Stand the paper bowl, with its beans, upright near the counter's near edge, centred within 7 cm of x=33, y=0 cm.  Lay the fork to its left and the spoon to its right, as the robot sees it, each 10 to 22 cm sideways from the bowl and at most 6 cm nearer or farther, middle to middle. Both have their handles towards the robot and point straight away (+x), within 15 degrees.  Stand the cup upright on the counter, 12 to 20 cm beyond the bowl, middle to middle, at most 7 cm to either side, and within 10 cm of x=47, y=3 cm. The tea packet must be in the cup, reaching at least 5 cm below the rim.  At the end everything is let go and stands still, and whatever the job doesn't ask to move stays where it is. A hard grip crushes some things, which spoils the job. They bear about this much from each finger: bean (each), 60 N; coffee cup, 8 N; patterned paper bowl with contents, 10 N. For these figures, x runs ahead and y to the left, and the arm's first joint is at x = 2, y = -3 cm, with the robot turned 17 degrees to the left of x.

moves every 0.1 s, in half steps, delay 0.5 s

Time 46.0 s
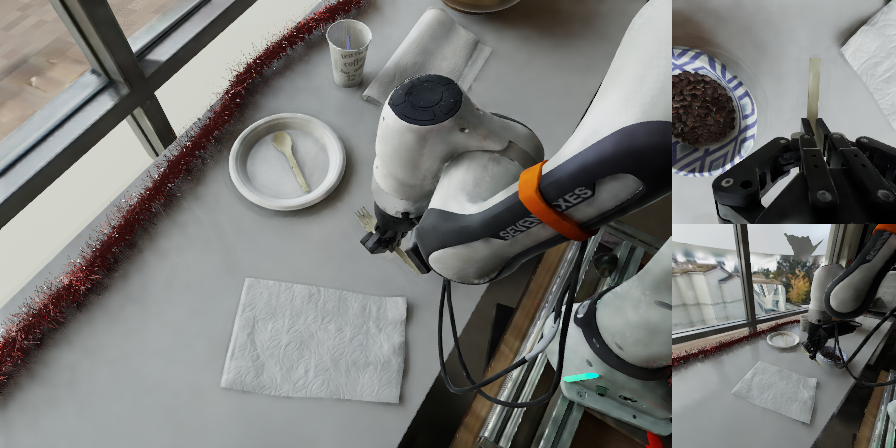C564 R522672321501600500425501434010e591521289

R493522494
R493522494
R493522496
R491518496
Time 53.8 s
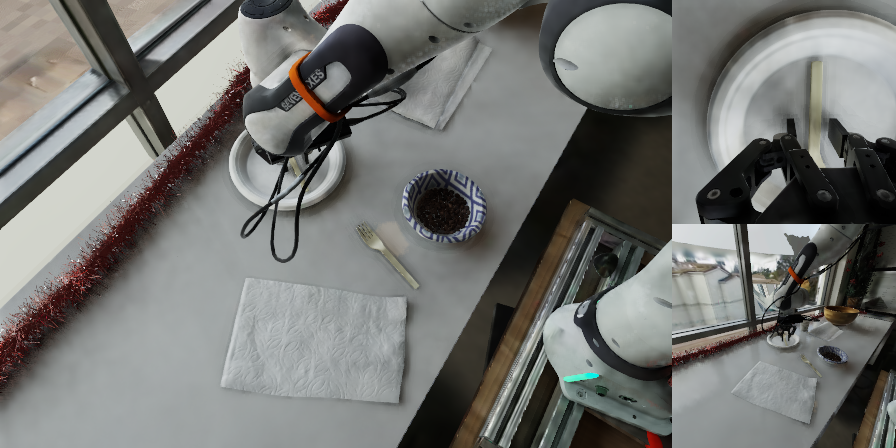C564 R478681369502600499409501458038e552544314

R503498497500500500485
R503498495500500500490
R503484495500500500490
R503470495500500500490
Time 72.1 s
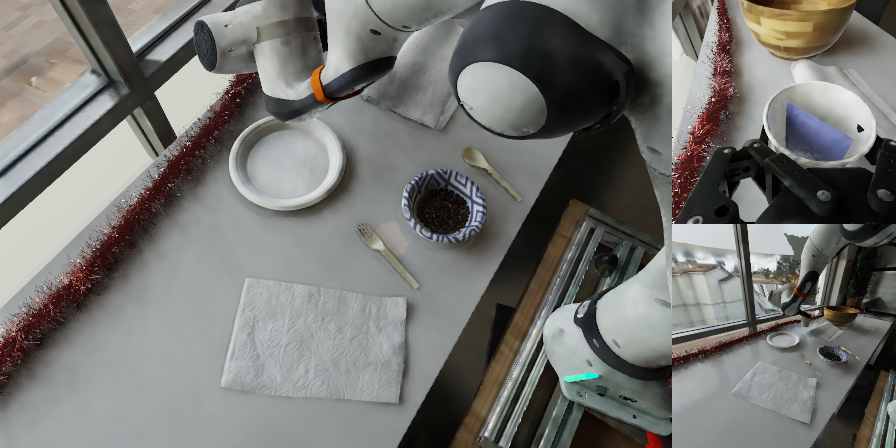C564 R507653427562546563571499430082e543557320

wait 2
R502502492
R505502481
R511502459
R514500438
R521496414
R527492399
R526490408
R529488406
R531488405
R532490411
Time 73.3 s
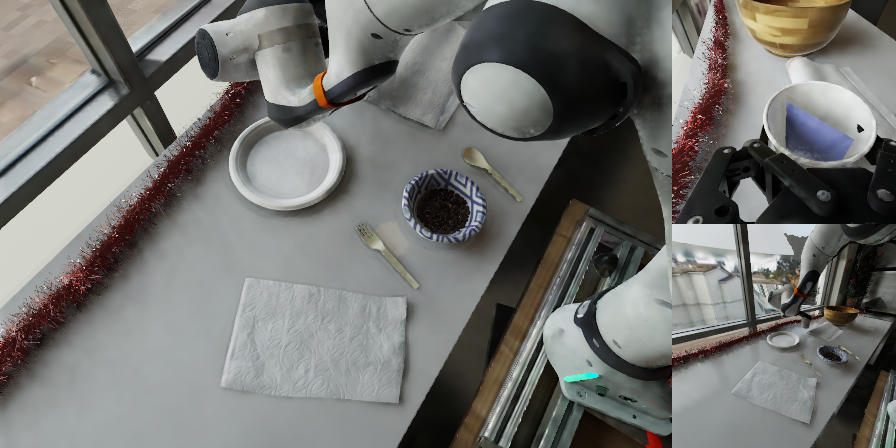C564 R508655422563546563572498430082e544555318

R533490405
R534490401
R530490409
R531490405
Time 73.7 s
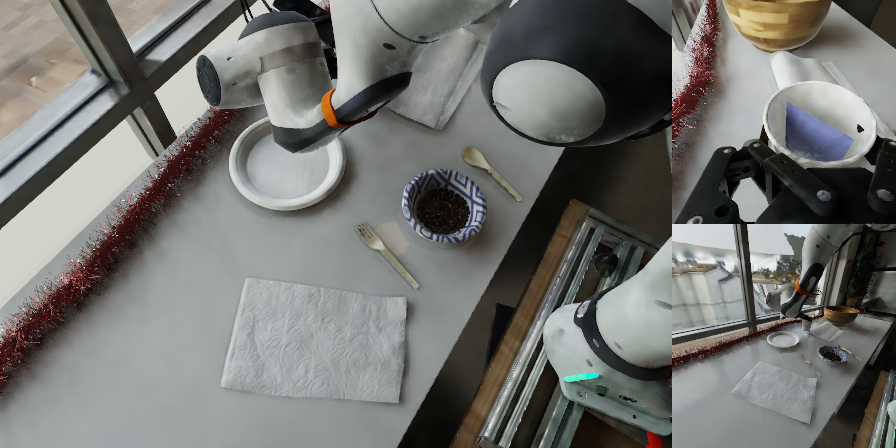C564 R511654409563546563572498430082e546549313

R532490401
R530492411
R530498411498504506500
R529506413498504506500
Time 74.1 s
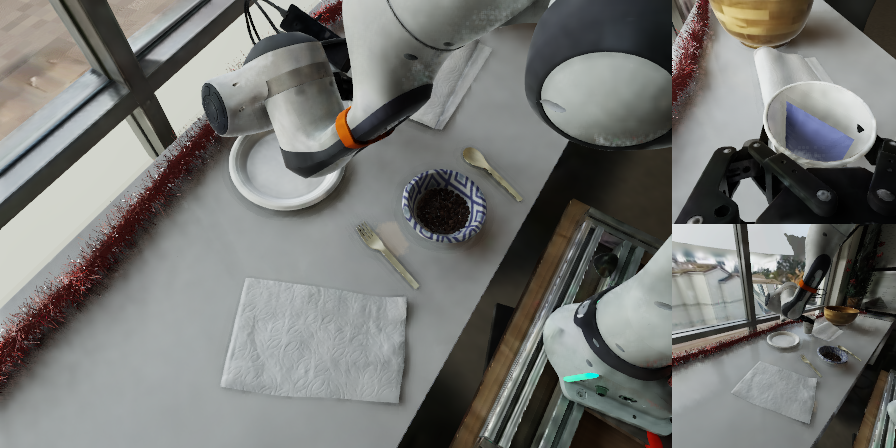C564 R515654396563546563572498431082e550543308

R525522428498506506500
R521538444501506504500
R516544463501506504500
R508548477501504504500
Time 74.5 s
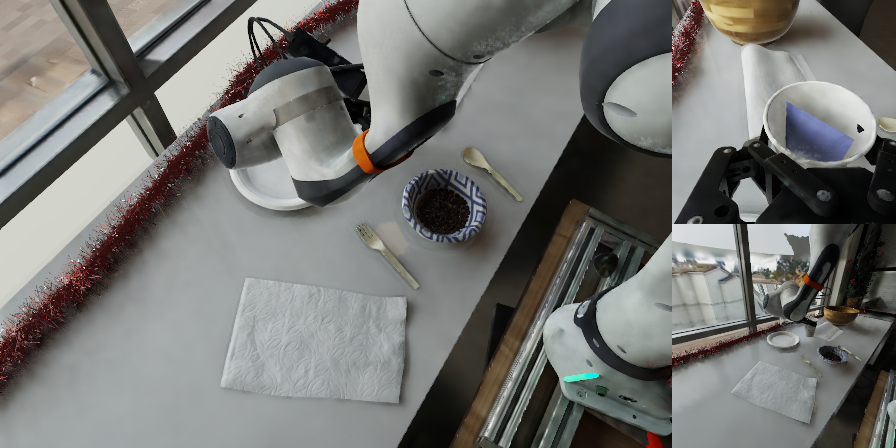C564 R518653386562545564573498431082e553539304

R502548486499504504500
R494546490498504506500
R491542494498504506500
R489540495498502506500
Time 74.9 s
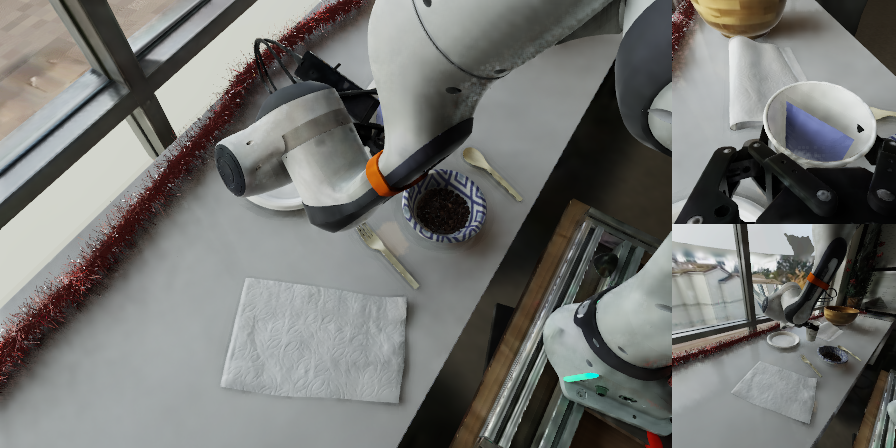C564 R521657377562545564573498431082e554538302

R486532496500502506500
R489532495500502506500
R489530493500502508500
R489528495500502508500
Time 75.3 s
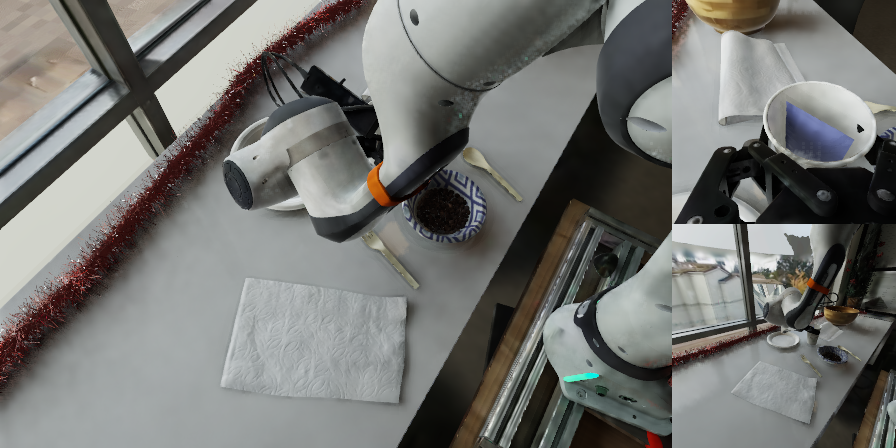C564 R523661375563545564572498431082e552539302

R492528492500502506506
R495528488500502506506
R492526490500502506505
R492522490498502506500
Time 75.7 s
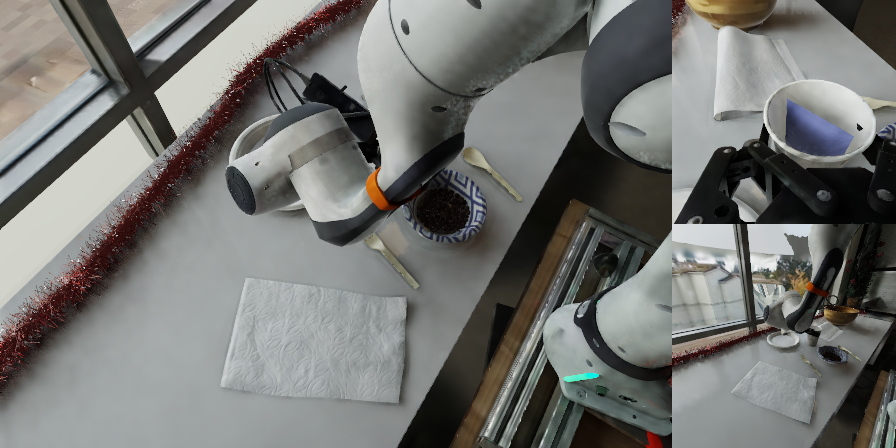C564 R523664375563545563572498430082e551540303

R492520492498502506500
R491518494498502506500
R491516494498502506500
R491516494498502506500
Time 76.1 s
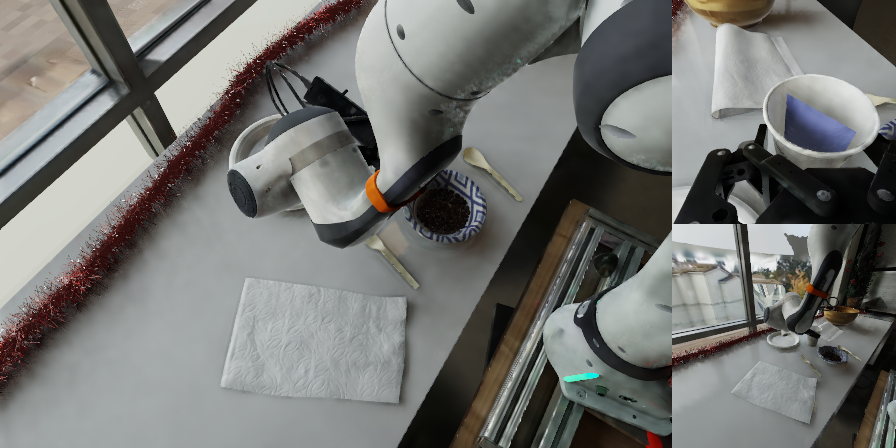C564 R524665374563545563572498430088e550541303

R491514494498502506500
R495512495
R497508495
R499504498
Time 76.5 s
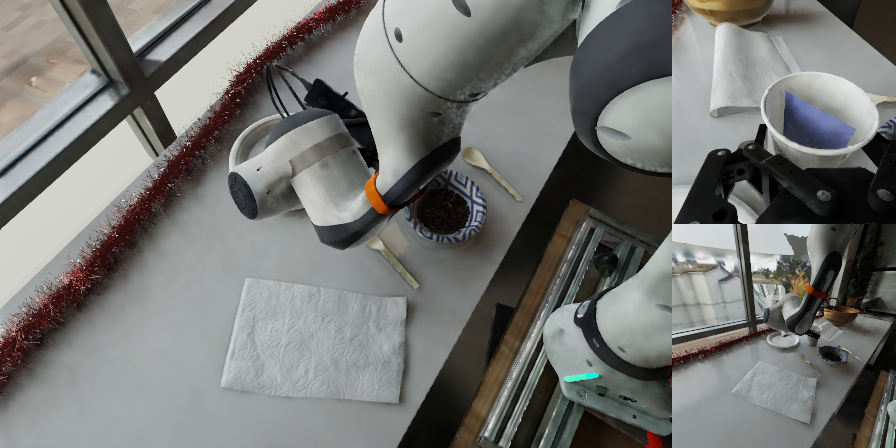C564 R524666374563545563572498430088e550541303

hold
hold
hold
hold
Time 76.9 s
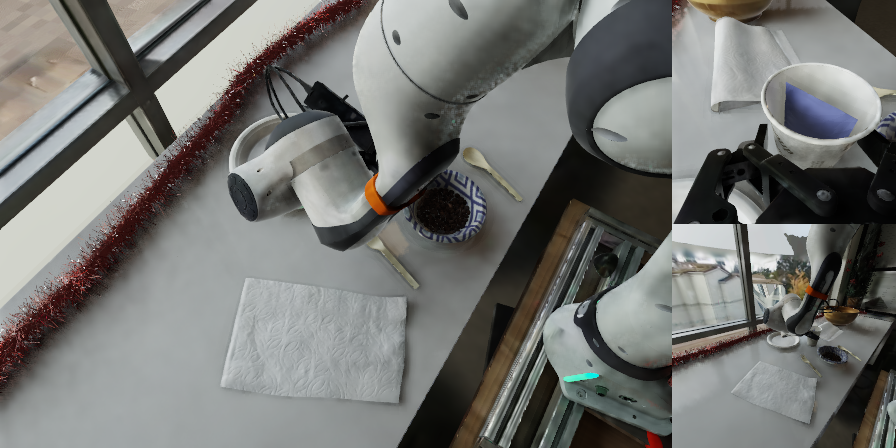C564 R523667373562547563571499430088e550541303

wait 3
R494502492
R486504482
R475506469
R467504460
R456492449
R451480444
R462476457505500495500
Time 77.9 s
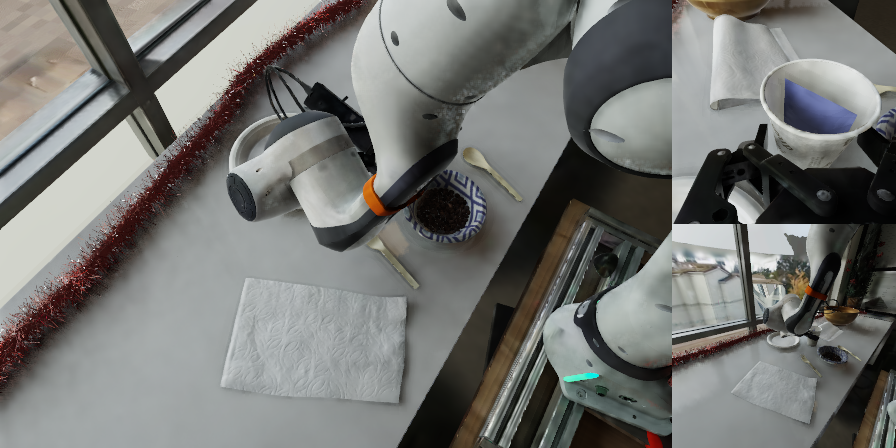C564 R522668373562547562571499430088e549542303

R465458462505500495500
R468442465505502495500
R470430465505502495500
R472422466
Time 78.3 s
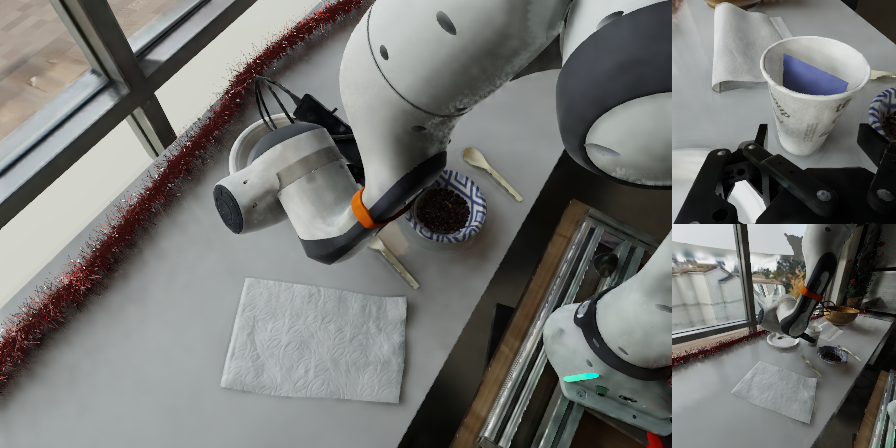C564 R517669367561549562571499430088e548543302

R483434477
R495450486
R507466496
R511476499
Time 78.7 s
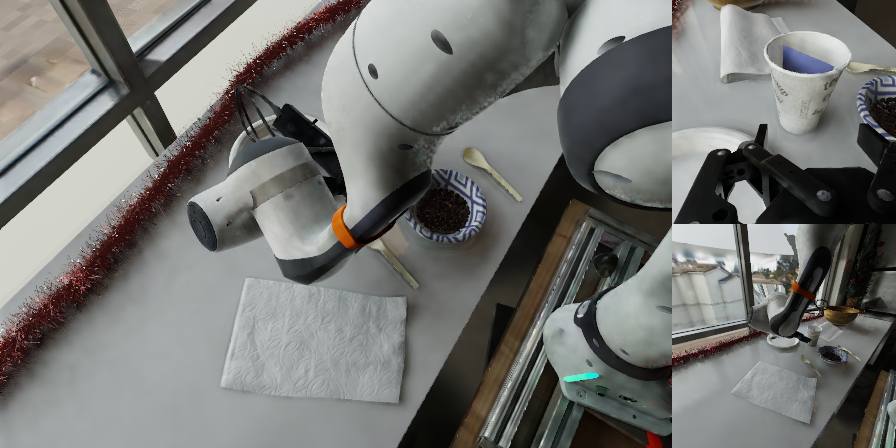C564 R510665360561548562571501430088e547543299

R513478499
R509480498
R505484497
R502490499
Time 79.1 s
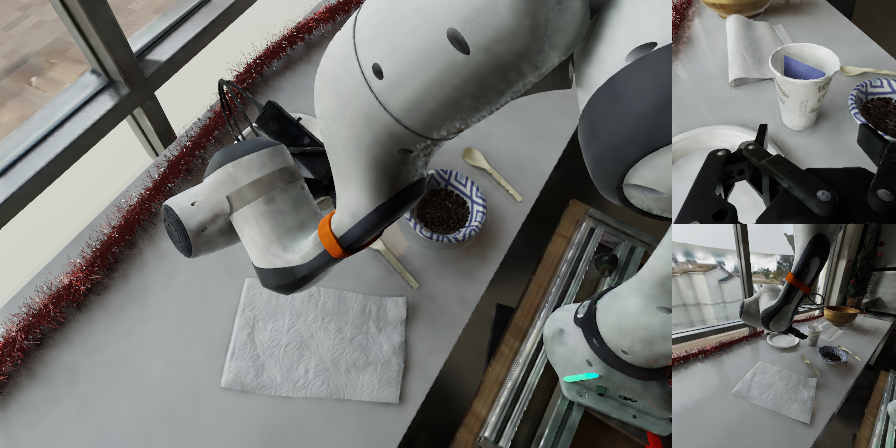C564 R506660357561548563571502430088e547542297

R502496499
R504500499
R506504500
R504504501
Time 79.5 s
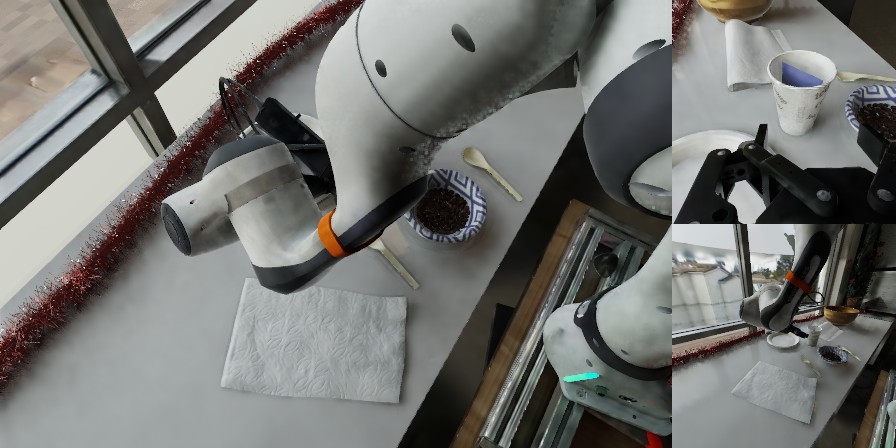C564 R507658357562547563571500430088e548541297

hold
hold
hold
hold
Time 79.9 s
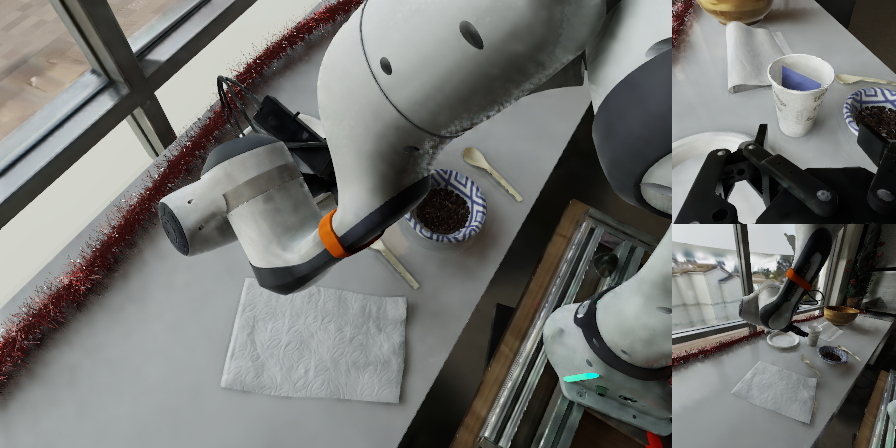C564 R507656357562546563571499430088e548541296

hold
hold
hold
hold
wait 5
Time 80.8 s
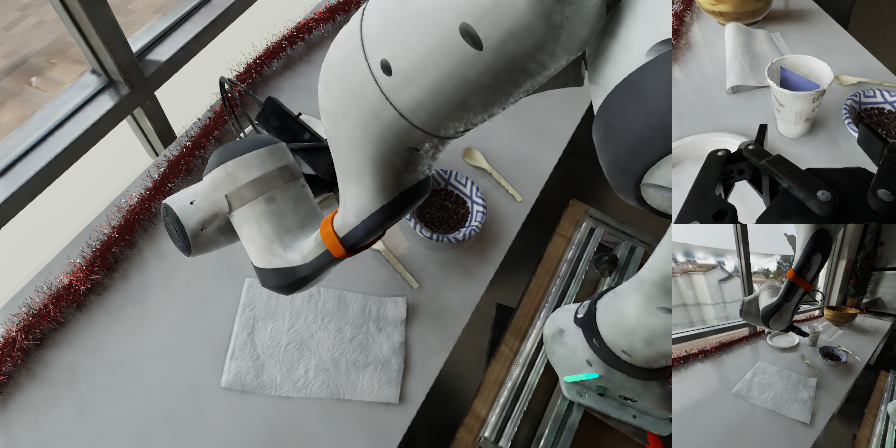C564 R508657357563546563571499430088e548541296

hold
hold
hold
hold
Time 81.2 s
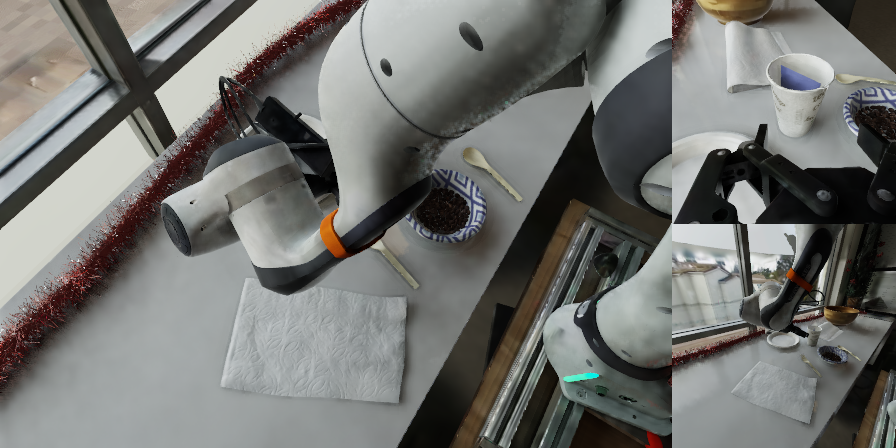C564 R508657357562546563571500430088e548541296

done
